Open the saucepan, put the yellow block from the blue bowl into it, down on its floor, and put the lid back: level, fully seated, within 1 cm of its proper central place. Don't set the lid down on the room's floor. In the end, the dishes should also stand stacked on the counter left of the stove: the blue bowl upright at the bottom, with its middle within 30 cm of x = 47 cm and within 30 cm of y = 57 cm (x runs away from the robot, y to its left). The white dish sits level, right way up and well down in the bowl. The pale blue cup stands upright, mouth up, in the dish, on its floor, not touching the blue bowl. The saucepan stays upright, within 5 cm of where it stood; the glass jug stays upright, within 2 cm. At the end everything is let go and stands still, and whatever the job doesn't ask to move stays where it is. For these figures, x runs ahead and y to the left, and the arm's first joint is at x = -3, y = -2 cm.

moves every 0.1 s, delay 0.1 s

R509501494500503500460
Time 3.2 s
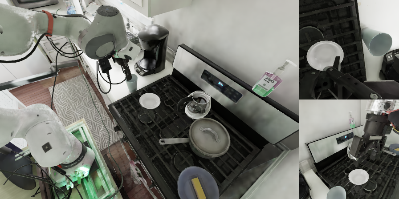C551 R468629396501597524460478589088e392534292

R517501487499506501460
R536503473498513502460
R553504461497519503464
R567505451495524503474
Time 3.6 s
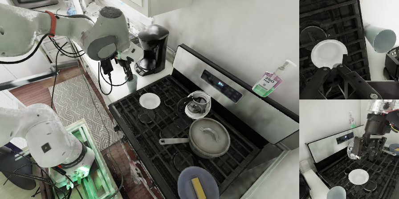C551 R475629391502597524468478592057e393534293

R575505446495527504483
R578504446494528504492
R579504446494528505500
R579505447494528506500
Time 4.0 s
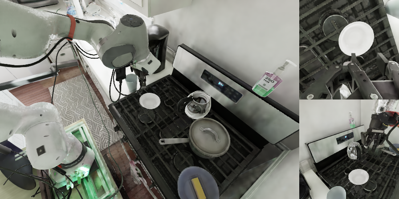C551 R497631375506598519494481598040e399533298

R579505447494529506500
R579505446494529507500
R580505446494529507500
R580505446494529507500
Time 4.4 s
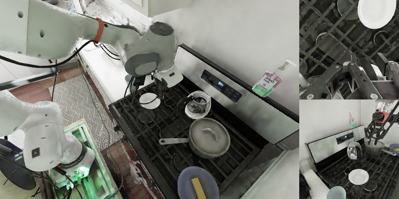C551 R520633360506599514523485596039e412532304

R581506446494529507500
R581506446494529507500
R582506445494529507500
R580506446494528506500
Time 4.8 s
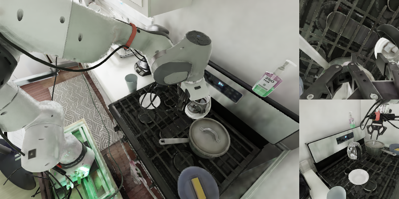C551 R543635344505600508550490586039e429534308

R579505448494527506500
R569504455494524506500
R561503461495521506500
R548502471496516505500
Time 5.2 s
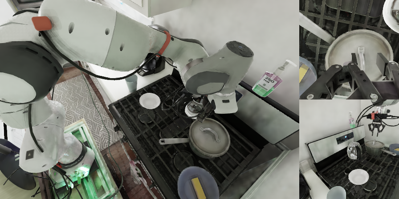C551 R564637330502600504570496571039e445540310

R537500478496512504500
R524498486497508503500
R514497492498505502500
R507496495498504502500
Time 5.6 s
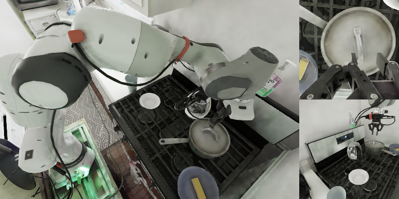C551 R572638326501600502575498566039e454545311

R503495495498503501500
R501495495498502501500
R501495495
R501496496
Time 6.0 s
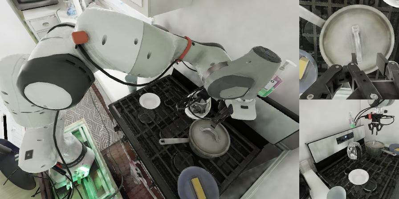C551 R573638326500600501577499564039e455546312

R501498497
R501500498
R501501499
hold
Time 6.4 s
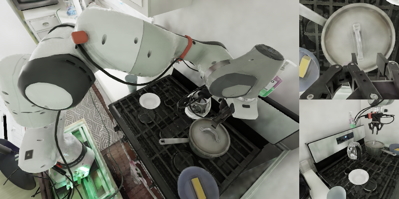C551 R573637325500600500577500564039e456546312

hold
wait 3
R500511499501494500500
R501521497501489500500
R502536496501486500500
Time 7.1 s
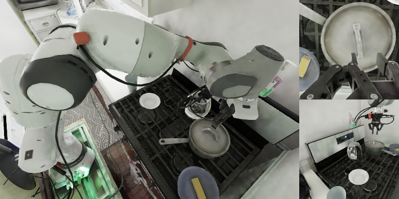C551 R573638325499600500576501566039e457547312

R503547496501485499500
R503546498501489499500
R502540500501492498500
R502524502501494498500
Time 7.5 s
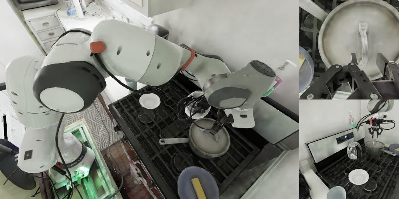C551 R574651323497600499569503572039e460550312

R501511502502496497500
R501503502502496497500
R500500501502497497500
R500500501502497498500
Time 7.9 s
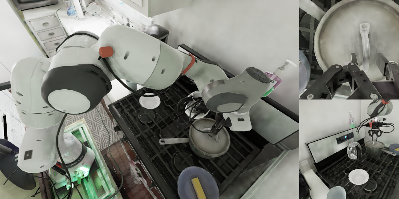C551 R574654324497600499568503573039e462551312

R499500502502497498500
R498500502502497498500
R497500502
R496499502
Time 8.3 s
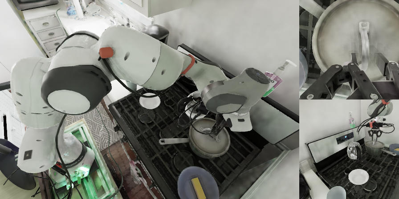C551 R575655324499600499567501575039e462551312

R497498502
R498497502
R499498501
hold
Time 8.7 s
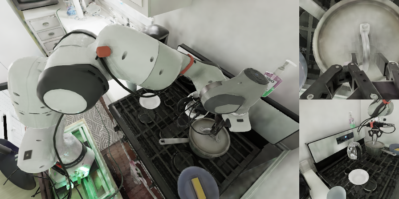C551 R574654324499600500566500575039e461550312

hold
hold
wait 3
R501501500500500500460
R501501500500500500460
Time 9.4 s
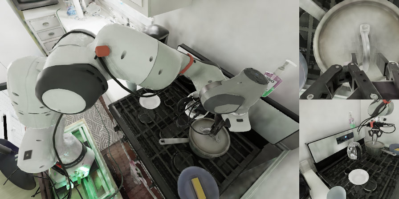C551 R574654324499600501566500575037e460550312

R501501500500500500463
R501501500499500500473
R501501500499500500482
R501501500499500500489
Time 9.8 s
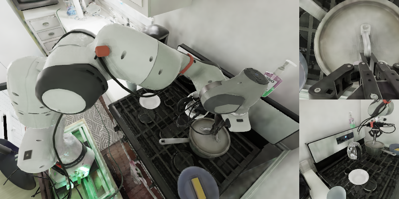C551 R574654324499600501566500575011e460549312

R501501500499500500489
R501501500499500500489
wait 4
R501490500
R501479500
R497463501
R492448502
R468447507
R447452512
